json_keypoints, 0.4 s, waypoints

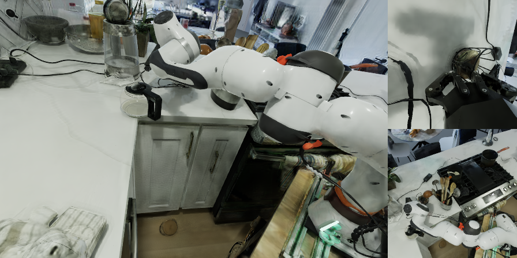R 795 -27 40, 16 -54 -83, 24 -79 56, 31. Camera 223 631 439, 44 -65 -62, -74 -65 17
{"arm": {"points": [776.1, 38.3, 139.4, 789.1, -6.3, 25.8, 801.4, -46.8, 54.7]}}

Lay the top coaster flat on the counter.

{"arm": {"points": [777.1, 36.6, 139.4, 793.0, -15.2, 31.2, 800.7, -39.9, 48.6]}}
